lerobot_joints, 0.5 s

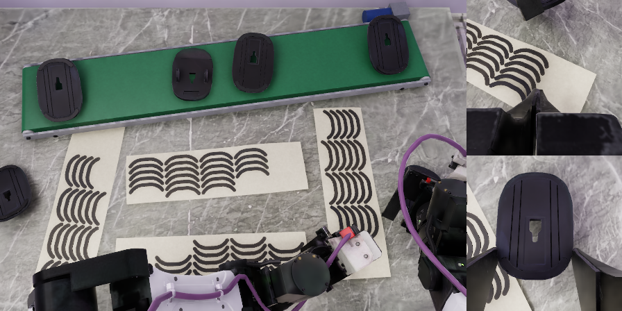R joints -3 51 22 -13 15 14, 253 -350 73, 71 -29 -65, -39 -92 -2, 80. L joints -76 120 63 38 -19 -3, 181 -217 72, 53 -80 -29, -84 -54 -4, 0. Camera 2 -5 863, 39 -1 -92, 3 -100 2
{"right_j1.pos": -2.7, "right_j2.pos": 51.4, "right_j3.pos": 22.0, "right_j4.pos": -12.8, "right_j5.pos": 14.8, "right_j6.pos": 14.3, "right_grip.pos": 93, "left_j1.pos": -76.4, "left_j2.pos": 120.0, "left_j3.pos": 63.4, "left_j4.pos": 38.5, "left_j5.pos": -18.9, "left_j6.pos": -3.2, "left_grip.pos": 0}

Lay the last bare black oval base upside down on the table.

{"right_j1.pos": -3.7, "right_j2.pos": 51.9, "right_j3.pos": 19.4, "right_j4.pos": -11.4, "right_j5.pos": 14.7, "right_j6.pos": 13.9, "right_grip.pos": 77, "left_j1.pos": -76.9, "left_j2.pos": 121.5, "left_j3.pos": 64.0, "left_j4.pos": 39.6, "left_j5.pos": -19.6, "left_j6.pos": -2.3, "left_grip.pos": 0}
